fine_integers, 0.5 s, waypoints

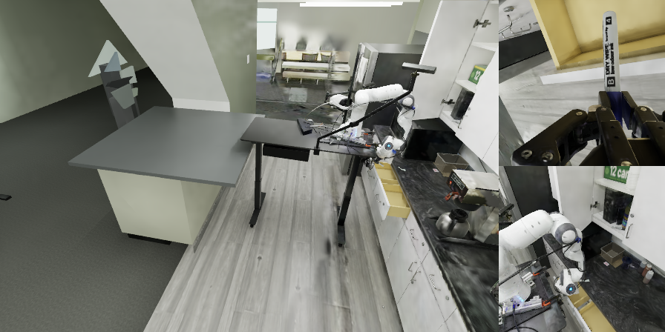R 285 75 38, -1 60 -80, -27 -77 -57, 17. Camera -323 -2318 1355, -24 81 -54, 96 28 0
28476,7501,3826,-24837,3419,1332,1740

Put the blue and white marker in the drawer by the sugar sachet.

33007,7059,-441,-25950,-678,-3113,0
